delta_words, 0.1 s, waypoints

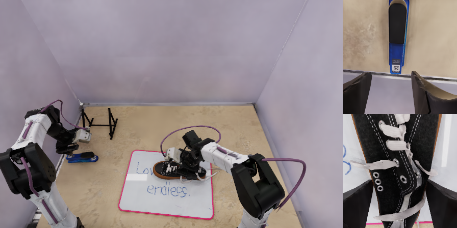R 73 839 353, -38 92 4, 14 1 99, 71. L -480 762 434, 26 96 6, 9 3 -99, 55. Camera 876, -1 76 65, 100 1 0

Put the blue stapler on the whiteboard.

R away 5 tipaway 1 cw 1 tipright 1 close 42 L right 6 up 4 near 12 tipnear 2 cw 1 close 1
